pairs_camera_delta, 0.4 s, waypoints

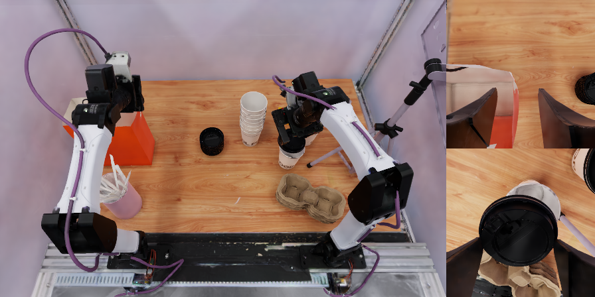R 227 -38 903, -14 18 97, 94 -29 19, 77. L -269 -150 839, 4 -46 89, 100 1 -4, 45. Camera 945, -2 -52 -85

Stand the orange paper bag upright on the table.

R: position x=+11 y=+13 z=+16 rotation rx=-3.5 ry=+2.2 rz=-0.7 grip=-2 | L: position x=-2 y=-2 z=-7 rotation rx=+1.5 ry=-0.6 rz=-0.9 grip=+1
